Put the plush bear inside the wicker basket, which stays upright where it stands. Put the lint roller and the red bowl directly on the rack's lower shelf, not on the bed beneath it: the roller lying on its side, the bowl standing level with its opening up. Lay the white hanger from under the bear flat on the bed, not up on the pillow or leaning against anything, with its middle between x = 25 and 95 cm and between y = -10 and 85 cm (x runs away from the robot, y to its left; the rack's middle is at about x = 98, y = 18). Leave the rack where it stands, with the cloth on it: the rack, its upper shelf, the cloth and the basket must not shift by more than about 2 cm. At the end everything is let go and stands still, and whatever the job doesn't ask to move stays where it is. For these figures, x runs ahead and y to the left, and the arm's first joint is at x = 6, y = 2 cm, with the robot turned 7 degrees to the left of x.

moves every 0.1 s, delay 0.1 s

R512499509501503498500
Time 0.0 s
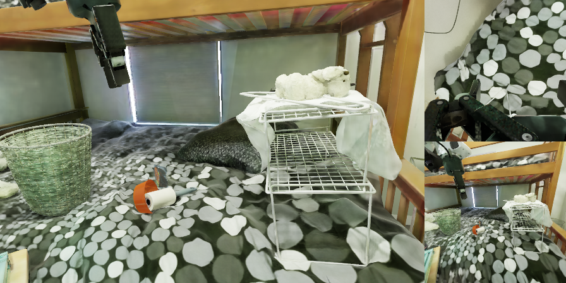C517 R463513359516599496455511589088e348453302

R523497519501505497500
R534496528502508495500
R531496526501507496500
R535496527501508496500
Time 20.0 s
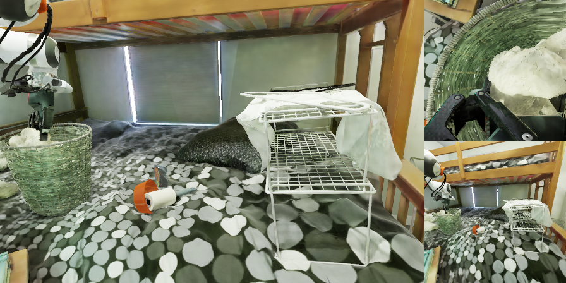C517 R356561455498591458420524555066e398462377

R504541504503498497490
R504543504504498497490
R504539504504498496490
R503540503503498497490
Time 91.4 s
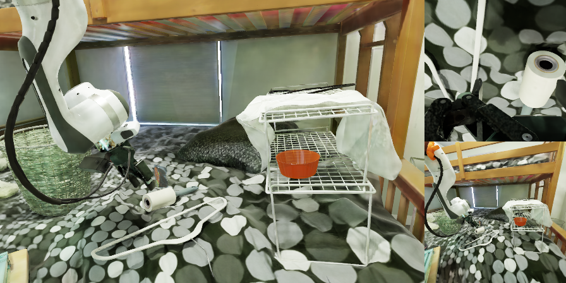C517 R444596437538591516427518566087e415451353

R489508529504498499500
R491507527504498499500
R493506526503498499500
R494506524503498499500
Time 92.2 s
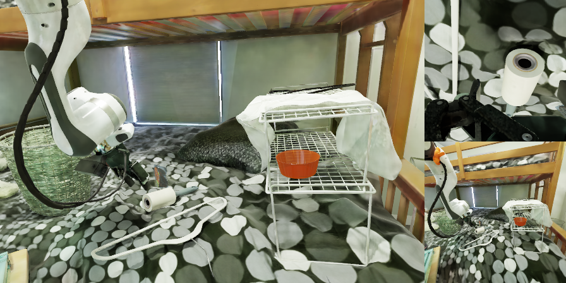C517 R439598443538590521426516565089e417453357

R498503519
R499503518
R500503517
R499503516
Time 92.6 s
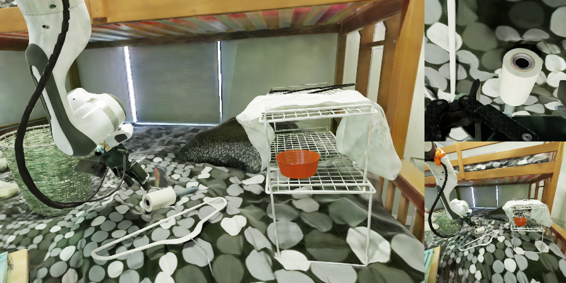C517 R438598444538590521426516565089e417453358

R499503514
R499503510
R500502505
hold
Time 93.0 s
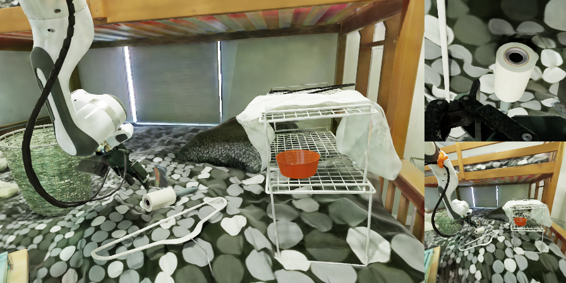C517 R438599447539590522426516565089e417455359

hold
R501498498
R500498498
R500498499
R500498499
R500498499
R500498499
R500498499
R500498498
R500498499
R500498498
R500498498
R499499498
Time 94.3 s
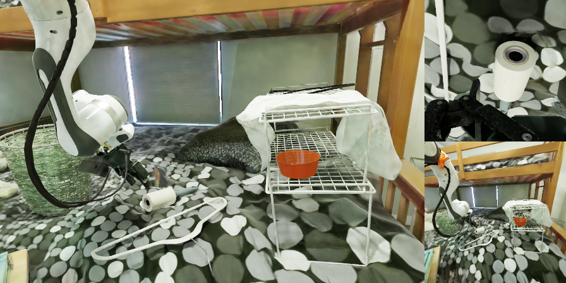C517 R438599448539589522425516565089e418455360

R499499498
R499500498
hold
hold
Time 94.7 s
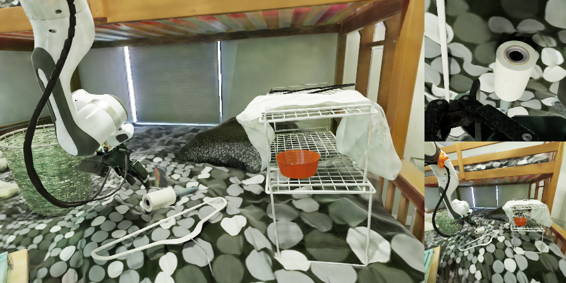C517 R438599448539589522425516565089e418455360

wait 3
R500503501
R501506502501500500500
R502509502
R502511503501501500500
R502514504
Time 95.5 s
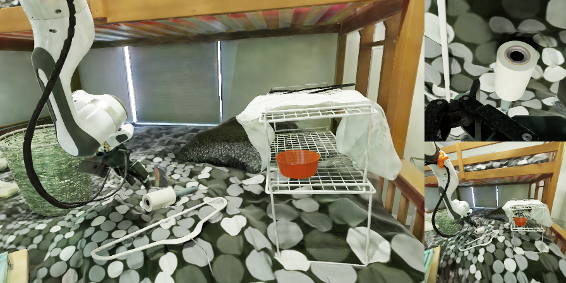C517 R439599448540589523426517565089e418455360

R502516505501502500500
R502517507
R503516508
R504516510501501499500
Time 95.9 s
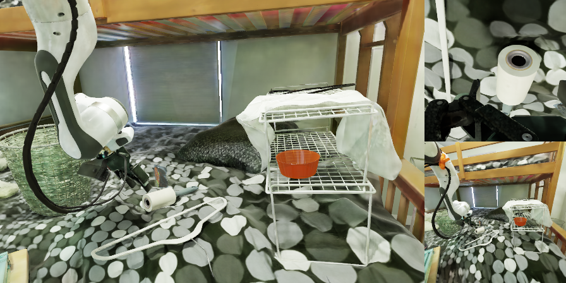C517 R439601447539589523426516566089e419456360

R504516510
R505517511501501498500
R505518511
R505518511501501498500
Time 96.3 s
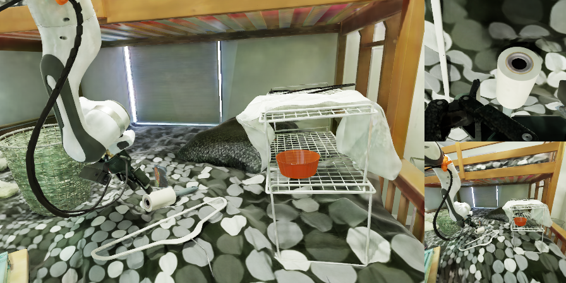C517 R440604447540589523427515566089e420457362

R505518511
R504515510
R504515510
R505515510
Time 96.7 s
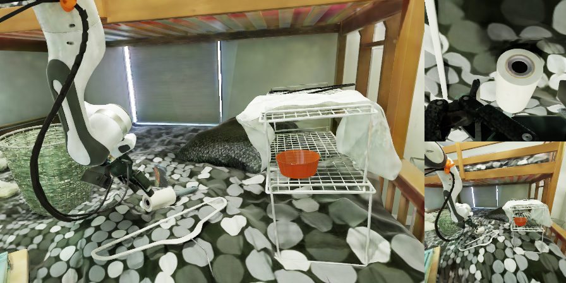C517 R440606448541588524427515567089e422459364

R505516510
R506517510501501499500
R506518510
R506518510
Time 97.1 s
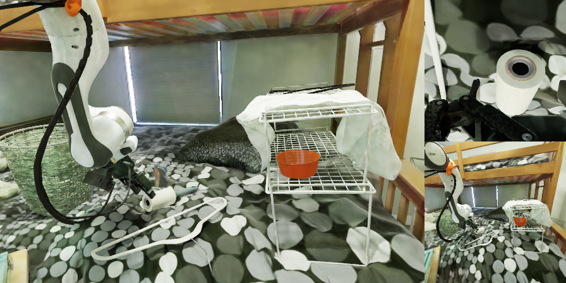C517 R441608449541588524428515567089e423461365

R506518510
R506518510
R505517510
R505517510
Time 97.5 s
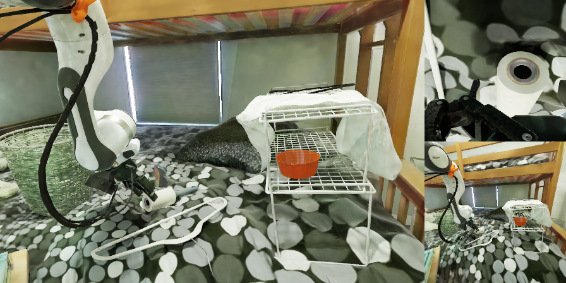C517 R443611449541588524428515568089e425463366

R505517510
R505516509
R505517509
R505517509
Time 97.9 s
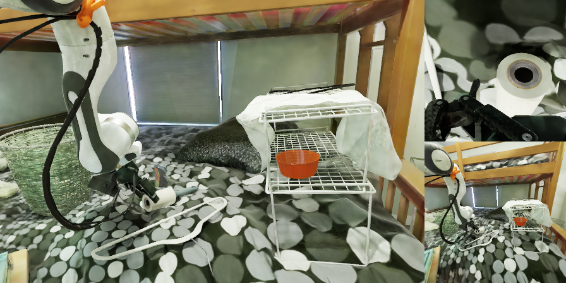C517 R443613450541588524428515568089e426465368

R505516509
R505515509
R504514508
R504513508
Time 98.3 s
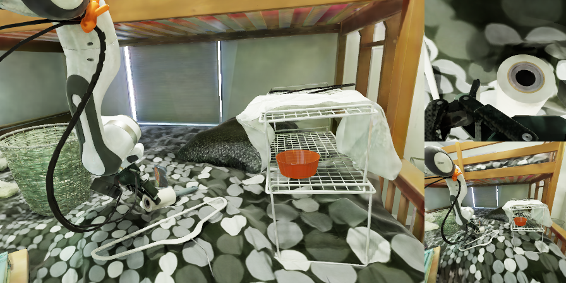C517 R444615451541588524428515568089e427467369

R503512507
R503511507
R502510506
R502510506
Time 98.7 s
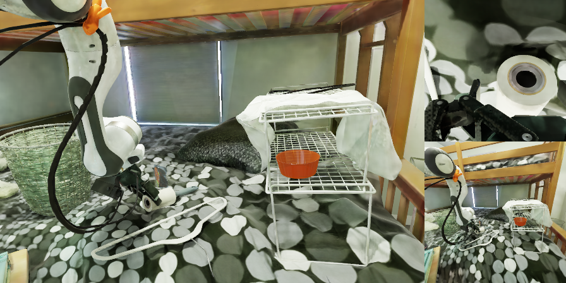C517 R445616451540588524428515568089e428467369

R502510506500500498460
R502510506500500498460
R501509505500500499460
R501507504500500500460
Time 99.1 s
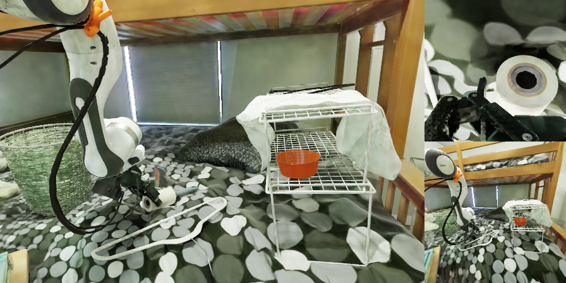C517 R445617452542588524428515568076e428468370

R501504502500500500460
R501501501500500500460
R500500500500500500460
R500500500500500500460
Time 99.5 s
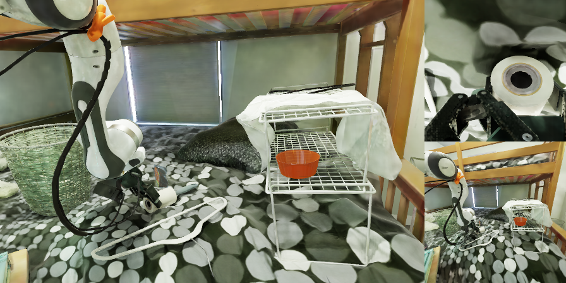C517 R445618453542587524428516568062e428469371

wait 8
R500483499
R500465499
R502449494
R502435488498499500490
R507436471496499500490
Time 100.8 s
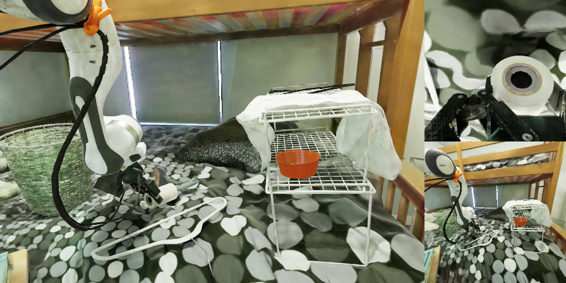C517 R446613454542587524429515569062e426466369

R512441456493499500490
R515455445491499501490
R515466441490500502490
R511475447491500502490
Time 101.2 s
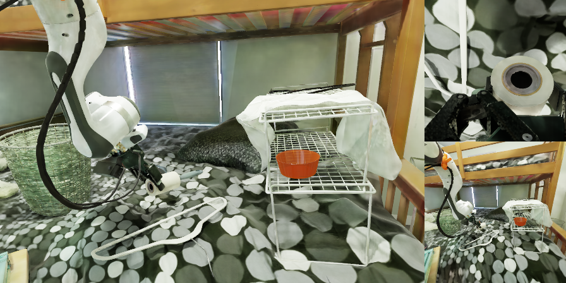C517 R451599446543588519430520568062e420456360

R510479449490500503490
R511480450490500503490
R510481455490500503490
R512480453490501503490
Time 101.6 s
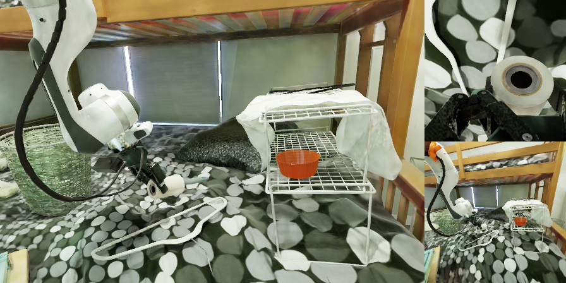C517 R456596433541591509431525568062e417451353

R513479451490501503490
R512480454490501503490
R515477453490501504490
R516474453491502504490
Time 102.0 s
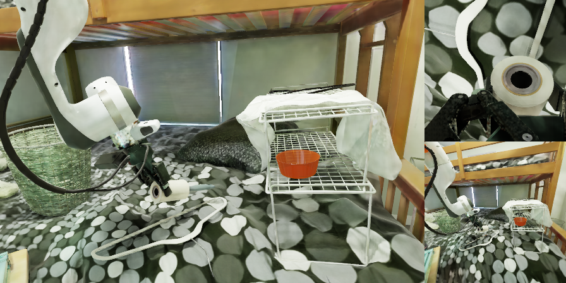C517 R461593421537593499431528567062e414448348

R516474457492501504490
R515477454493501506490
R514481451493501508490
R513484449493501510490
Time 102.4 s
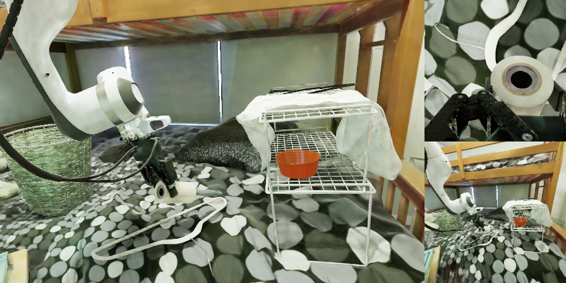C517 R467589411531595492432529567062e410445343

R514484447495499512490
R515484447497497514490
R512485456499497512490
R512484456502495512490
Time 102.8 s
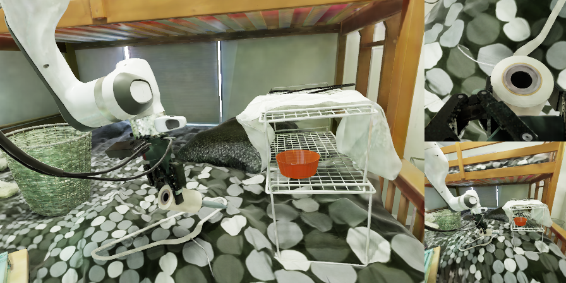C517 R472587397519597487429523567062e407443339

R512484456504494512490
R511485460505494511490
R512486457507493510490
R512487456510492510490
